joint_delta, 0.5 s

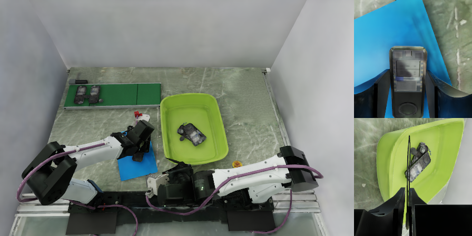R joints 96 80 57 -44 47 -18, 101 -28 155, 70 34 -63, 64 8 76, 5. L joints -44 80 37 -16 -23 -29, 246 142 40, 62 -4 -78, -13 -99 -5, 46. Camera -184 8 942, 53 -3 -85, -2 -100 2

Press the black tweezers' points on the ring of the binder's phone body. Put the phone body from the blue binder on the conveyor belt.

R462750633667481375495 L500500499501500500483
